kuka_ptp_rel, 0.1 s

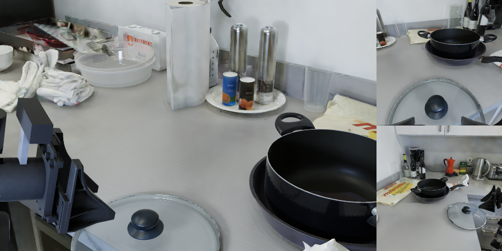R joints 9 28 12 1 1 1, 259 42 113, 96 14 -26, 15 -99 -1, 72. Camera 195 -514 504, 31 84 -44, 94 -35 0

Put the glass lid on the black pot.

PTP_REL {A1 0.29, A2 -0.06, A3 0.14, A4 -0.16, A5 0.46, A6 -0.04}
GRIP(73.1)
